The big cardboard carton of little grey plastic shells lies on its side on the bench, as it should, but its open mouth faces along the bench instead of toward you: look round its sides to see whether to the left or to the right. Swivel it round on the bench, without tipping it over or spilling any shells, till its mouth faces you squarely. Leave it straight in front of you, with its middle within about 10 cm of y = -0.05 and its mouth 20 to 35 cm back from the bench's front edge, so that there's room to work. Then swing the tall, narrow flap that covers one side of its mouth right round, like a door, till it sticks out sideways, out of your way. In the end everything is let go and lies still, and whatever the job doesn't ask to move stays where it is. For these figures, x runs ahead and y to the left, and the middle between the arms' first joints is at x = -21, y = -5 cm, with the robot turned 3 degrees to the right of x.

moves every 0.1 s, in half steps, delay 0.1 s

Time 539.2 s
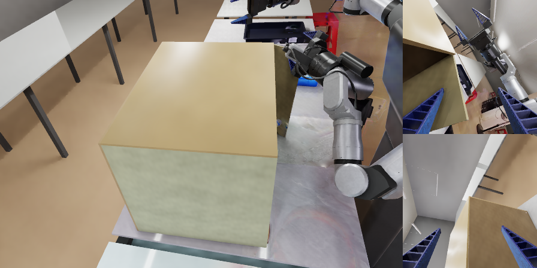C540 R514598551405514472503593536102e633586536 L568609489474500597549414512090e581644365

L512502528500504500500e483484516
L514502528
L509502527498504500500
L507500517
L504500518
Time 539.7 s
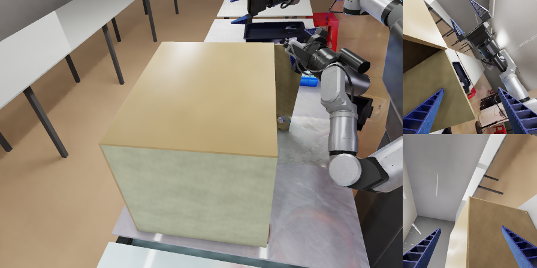C540 R514598551405514472503593536102e633586536 L570609495477500597549414511090e579641370

L505502525e487484517
L504502530e484480520
L504502528
L504500530
L504500530
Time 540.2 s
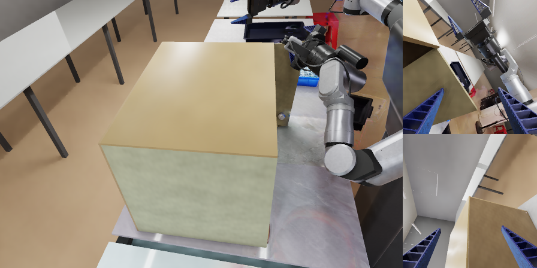C540 R514598551405514472503593536102e633586536 L571609502477500597549414511090e577638375

L504500530e485480519
L495502527e481474516
L489502527498498502500
L485504525
L487500525500496500500
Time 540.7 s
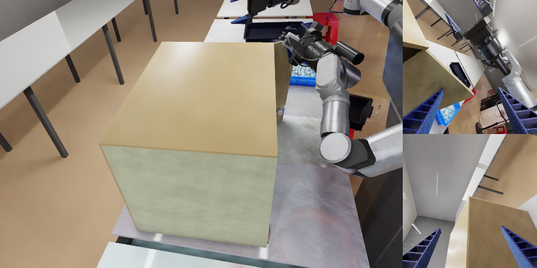C540 R514598551405514472503593536102e633586536 L570609509477500597549414512090e575634380

L483500526e487476517
L485500525500496500500e481470516
L485502525
L482502522500496500500
L477502517
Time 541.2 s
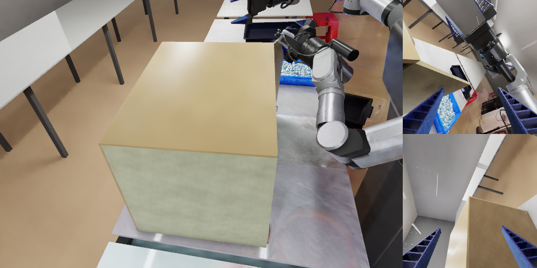C540 R514598551405514472503593536102e633586536 L566609516474500596548413513090e573630385

L472500514500494500500e485474509
L470500514498494500500e484470509
L473502516499496504500
L480502510
L484502509500496500500e491480506
